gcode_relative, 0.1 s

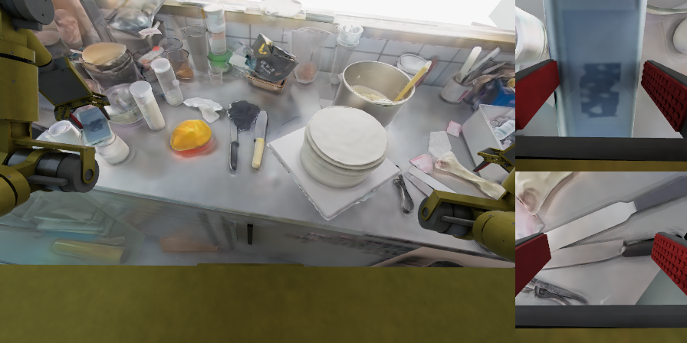R 357 -655 149, 9 -24 -97, -93 -38 1, 83. L 564 498 144, 12 8 -99, 52 -85 -1, 73. Base. Head 0 57. Camera 60 0 657, 54 -2 -84, 0 -100 3

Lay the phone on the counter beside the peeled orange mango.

T2 G91 G1 X0.0 Y0.0 Z0.0 A0.0 B0.0 C0.0 S32.2
